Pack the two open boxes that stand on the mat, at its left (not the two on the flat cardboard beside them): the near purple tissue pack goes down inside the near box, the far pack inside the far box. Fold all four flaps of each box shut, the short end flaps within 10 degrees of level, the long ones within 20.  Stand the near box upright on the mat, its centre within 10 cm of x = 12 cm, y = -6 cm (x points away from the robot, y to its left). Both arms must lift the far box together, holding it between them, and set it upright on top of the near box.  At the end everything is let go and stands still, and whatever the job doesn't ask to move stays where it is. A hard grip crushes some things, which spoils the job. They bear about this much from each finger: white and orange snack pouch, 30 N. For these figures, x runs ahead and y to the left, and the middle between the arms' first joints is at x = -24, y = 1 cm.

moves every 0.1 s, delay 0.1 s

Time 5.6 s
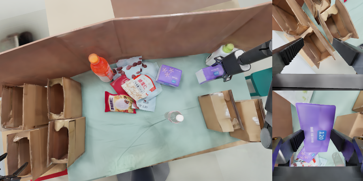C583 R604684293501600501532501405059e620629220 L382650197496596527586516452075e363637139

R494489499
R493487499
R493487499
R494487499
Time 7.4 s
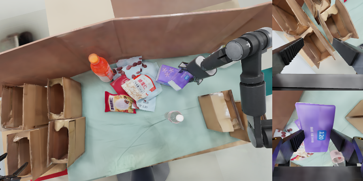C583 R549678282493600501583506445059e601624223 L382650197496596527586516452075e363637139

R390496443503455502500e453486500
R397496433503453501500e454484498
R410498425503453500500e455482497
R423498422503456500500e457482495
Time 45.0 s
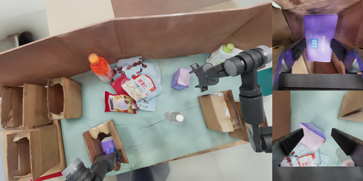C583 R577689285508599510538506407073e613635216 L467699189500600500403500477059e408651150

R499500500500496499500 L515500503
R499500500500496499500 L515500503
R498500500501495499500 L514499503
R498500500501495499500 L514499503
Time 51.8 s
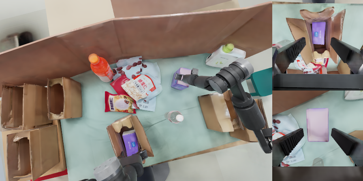C583 R566690286507597525596500473073e620633216 L493670197500600500403500477068e426623173

R501506502 L504500488500498497494
R501506502 L504500486501499497488
R501507502 L504501487501499497488
R500507502 L504501487501498497488
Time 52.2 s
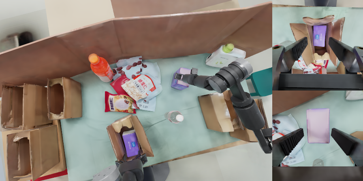C583 R566691287506597525596501474073e620633216 L495669192504600502403504475051e425625172

R501507502 L504501486501498497488e494504498
R501507502 L504501486500499497491e494503499
R501507502 L502500488501499498495
R500504501 L502500492
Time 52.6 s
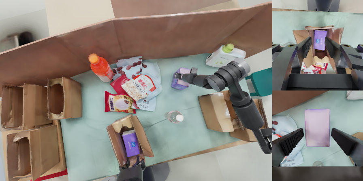C583 R567694288507597525596500474073e620634215 L497669186508600503404509472038e424628171

R500505501 L503501491500500498494
R500507502 L503500488500499497494
R500508501 L504500487501498497488e495504498
R500508501 L504501487501498498488e495503499
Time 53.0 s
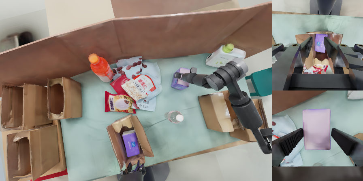C583 R567697289507596525596500473073e620634215 L498669181512599504405513470030e423630169

R500508501 L503501487501499498488
R500507501 L504500486501499497488
R500508501 L504500486501499497491
R500508501 L504501486501499497500
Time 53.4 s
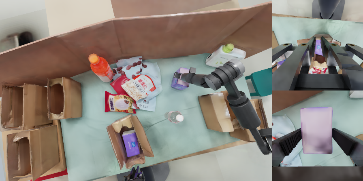C583 R568700290507596525596500473073e619635214 L500669176515599506406516469009e422632168

R500505500 L502501492
L502503492500499498495e495501499
L503504489500498497495e494504498
L502504490501499498495
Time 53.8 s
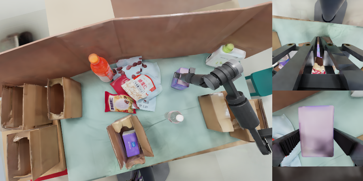C583 R568701290507597525596500473073e619635214 L501670172519598507408520467000e421635166

R500500499500499500494 L501509495
R500500500500499500494 L500513499
R500500500500500500488 L499514499
R500500500500500500488 L499515499500500500504
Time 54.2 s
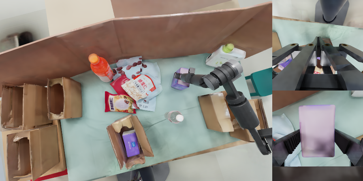C583 R568701290507597525597500474065e619636214 L501674170520598507408521466000e419637164

R500500500501500500488 L499512500
R500500500500500500488 L497508505
R500500499500500500488 L496505510
R500500500500500500494 L495505512
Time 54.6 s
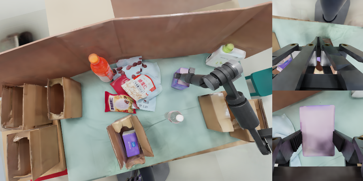C583 R567701290507596526597500474059e619636214 L501678172520598507408522467000e417639163

R500500500500500500494 L495505513
R500499500500500500494 L494505513e498504496
R500500500500500500504 L494505512e498505496
L496505511
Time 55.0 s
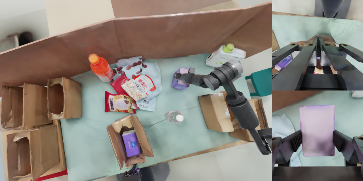C583 R567701290507596526597500474059e619636214 L499680178520598508408521467000e414640162

L495505512
L495507510
L496510509
L496511509
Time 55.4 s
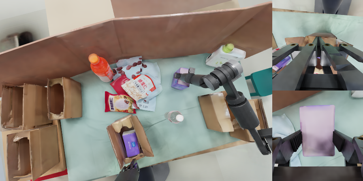C583 R567701290507596526597500474059e619636214 L497683182520598508408522467000e412641161

L496511508e500508493
L496511508e501509492
L499507503
R500498500 L499502500
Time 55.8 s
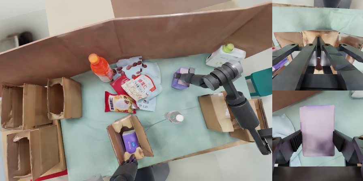C583 R567701290507596526597500474059e619636214 L496687186520598508408522467000e411643160

R501497500
R500492500 L498495500
R500487500 L495489500
R499485501 L494487501e502498502
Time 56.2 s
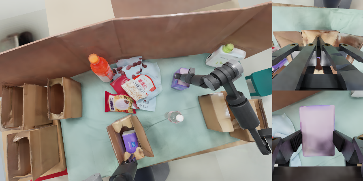C583 R567699289507597525597500475059e619635214 L495685185520598507408521467000e411642160

R499485502 L495487501e502498502
R500485502 L496487500
R500485501 L495488500
R500485501 L495487501
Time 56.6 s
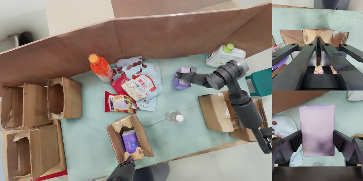C583 R567693289507597525597500475059e619633216 L493680185520598507408521467000e411641161

R500485502 L495487501
R499486501501499500500 L494488501
R497486500501498500500 L493488500
R498486499500498500500 L492488500
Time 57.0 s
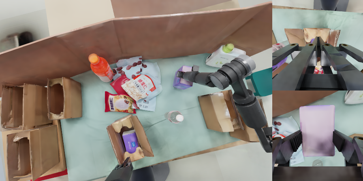C583 R566688289506596526597500476059e619631217 L490675185520598507408521467000e410639163

R498485500500498500500 L492488501
R498487500 L493490501
R497488499500497500500 L491494500
R496488499500496500500 L488496498
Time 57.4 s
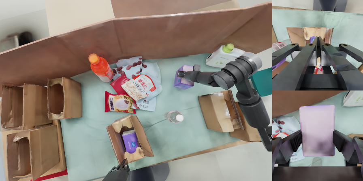C583 R565682288506597525598500479059e619629219 L486671185520598507408521467000e408637163

R496487499501497500500 L486497498
R495487498501497500500 L486498499
R496488498500497500500 L486498499
R495490498500496500500 L486499498
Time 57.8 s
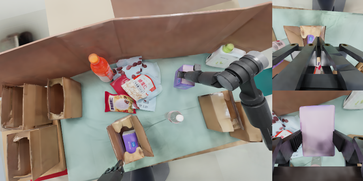C583 R564677287504596526599500483059e619627220 L481669185520598508408522466000e404637163

R494491498500496500500 L486501498
R494492497500496500500 L486502498
R493493497501496500500 L486502498
R493493498501496501500 L485502498
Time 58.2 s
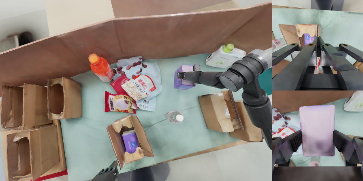C583 R561674286503596527599500490059e619625221 L474669184520598508408522467000e399638161

R495494498 L488502498
R494496497500496500500 L494507500
R491497496500494500500 L497512501
R490497496500494500500 L497514500
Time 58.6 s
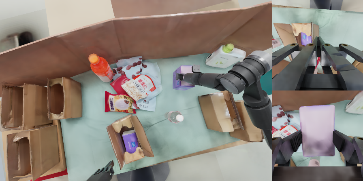C583 R559673285501596527600500495059e618625221 L472672184520598508408522467000e395640159

R490497496500494500500 L497515500
R490497495500494500500 L497515501
R493497497500496500500 L498511500
R493498497500496500500 L502509501e505506496
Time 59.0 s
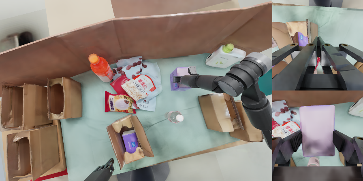C583 R555672283499596526600500503059e617625221 L471677184520598508408522467000e394642156

R491499496500495500500 L506509503e508506497
R489499496501495500500 L511506503
R489498495501494500500 L513502504
R489498494500494500500 L514501504
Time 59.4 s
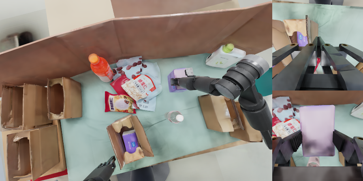C583 R552672281498596526599499511059e616625222 L474680186520598507408521466000e396644155

R489498495500494500500 L514501504
R489498495500494500500 L514501504
R489499495500494500500 L514501505
R491499497500495500500 L510501503
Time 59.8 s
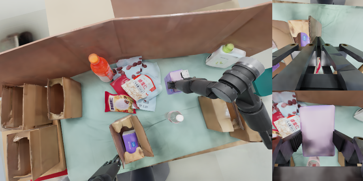C583 R547671278496597526598499520059e615625222 L479681188520598507408521466000e401643157

R492499497500496500500 L509503503
R490498496500495501500 L511506504
R489498495500494501500 L512507503
R490499495500494500500 L512507503
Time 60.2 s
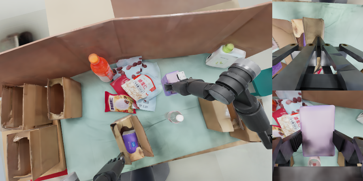C583 R544671276493597525596500528059e613624222 L483683189520598508408521466000e404643158

R489499495500494500500 L511507503
R489498495500494500500 L512507503
R492499496500496500500 L510506503
R492498496501496500500 L505503501
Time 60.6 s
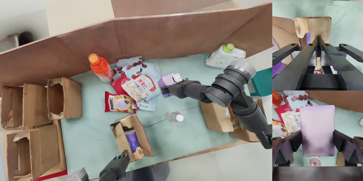C583 R540671274491597524594500535059e612624222 L488685191520598508408521466000e407643158

R490498496501495500500
R490499496500495500500 L503495501
R491499496500495500500e499495503 L506490502
R491498496500495500500e500495503 L509489503500500499500
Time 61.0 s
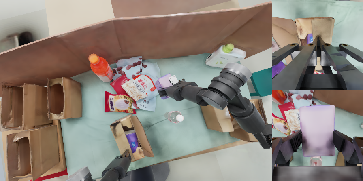C583 R535670272489597524591500543059e611624223 L489684191520598507408521466000e409643159

R493498497500495500500 L509488503
R492499496500495500500 L508488503501500499500
R491499496500495500500 L509488504
R491499496500495500500 L508488503501500498500
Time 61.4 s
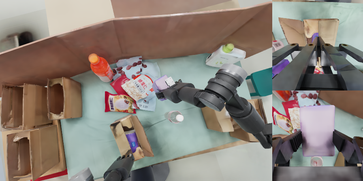C583 R532670271488597523587499549059e610623223 L493679193521597508409523466000e412640162

R491499496500496500500 L508488503
R490498495500495500500 L509490504
R488498494500493500500 L511490504500500499500
R487498494500493500500 L511491504
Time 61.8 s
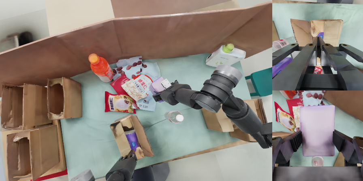C583 R528670268486597522583499556059e608622224 L497675194523597509409525466000e414638164

R487498494500493501500 L511491504501500498500
R489499495500494501500 L510492503e501491507
R494499498 L510495503e501491507
R497499499 L511498506501500499500
